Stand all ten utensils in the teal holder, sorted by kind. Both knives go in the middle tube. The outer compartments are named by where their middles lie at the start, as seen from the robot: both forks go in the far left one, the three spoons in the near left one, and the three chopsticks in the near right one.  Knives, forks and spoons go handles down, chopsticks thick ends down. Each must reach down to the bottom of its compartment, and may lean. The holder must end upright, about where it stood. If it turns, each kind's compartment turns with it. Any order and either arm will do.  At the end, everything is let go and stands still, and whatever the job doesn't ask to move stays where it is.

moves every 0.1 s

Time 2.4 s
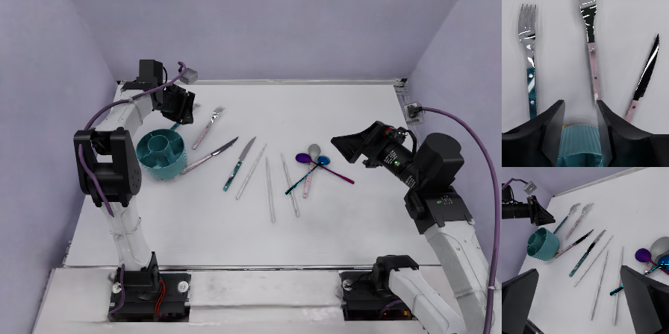C560 R557642353448516584573559534089 L451688409540578548583492444037

L481519529493504512500
L483517523494504511500
L485514516494504509500
L489507508495503506500
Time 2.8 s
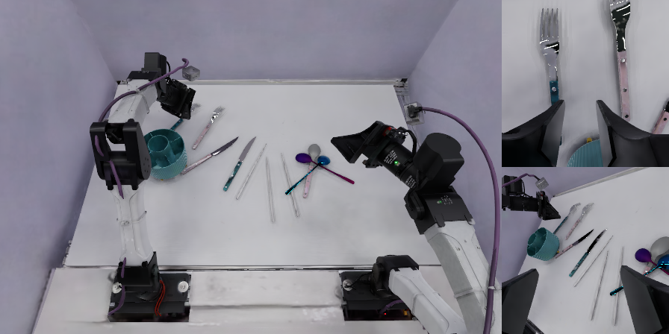C560 R557642353448516584573559534089 L447694418534583543582496442037

L491504507496503505500
L492503506497502505500
L493503508497502504500
L493504507497502504500
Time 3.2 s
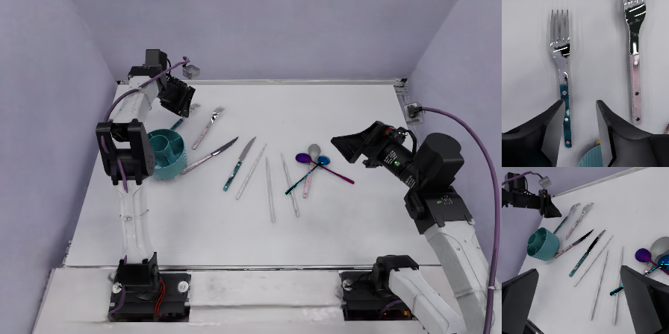C560 R557642353448516584573559534089 L445696421531586541581498442037

L494505505497502504500
L494504503497502503500
L494503503497502503500
L494502505498502503500
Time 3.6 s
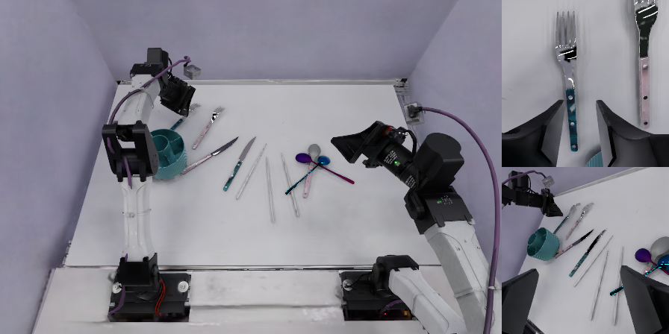C560 R557642353448516584573559534089 L444698424530587539581499441037

L495501502498501503500
L496501498498501502500
L497499495
L498497498
